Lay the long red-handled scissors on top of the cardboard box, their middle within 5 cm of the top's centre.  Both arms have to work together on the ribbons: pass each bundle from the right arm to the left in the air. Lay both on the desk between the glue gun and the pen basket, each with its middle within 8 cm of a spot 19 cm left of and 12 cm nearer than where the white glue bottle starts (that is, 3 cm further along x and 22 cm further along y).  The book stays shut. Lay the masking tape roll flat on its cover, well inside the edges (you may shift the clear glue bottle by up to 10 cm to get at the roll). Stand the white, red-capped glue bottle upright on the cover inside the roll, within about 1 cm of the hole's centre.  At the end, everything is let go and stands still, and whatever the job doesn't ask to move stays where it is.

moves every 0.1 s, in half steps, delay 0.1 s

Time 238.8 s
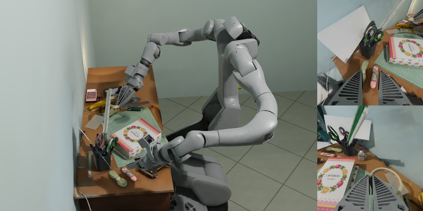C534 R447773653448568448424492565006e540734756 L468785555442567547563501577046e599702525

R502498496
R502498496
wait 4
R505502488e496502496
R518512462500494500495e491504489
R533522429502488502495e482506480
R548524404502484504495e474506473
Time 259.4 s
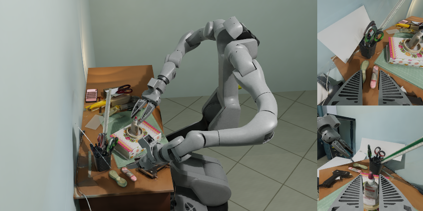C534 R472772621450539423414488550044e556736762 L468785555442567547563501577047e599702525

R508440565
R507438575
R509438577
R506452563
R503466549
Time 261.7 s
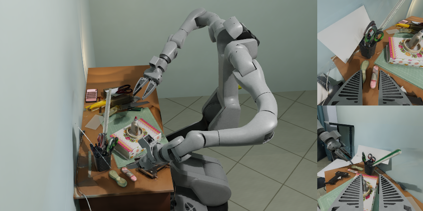C534 R474753641450539423414488550044e566711777 L468785555442567547563501577047e599702525

done
